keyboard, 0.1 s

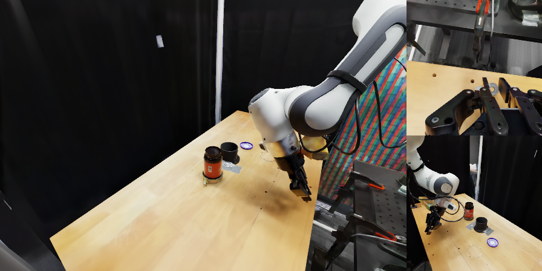R 317 418 354, 49 83 -27, -48 0 -88, 19. Camera 478, -1 50 87, 100 1 0

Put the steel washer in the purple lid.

> a8 r3 w26 q1 j1 x19
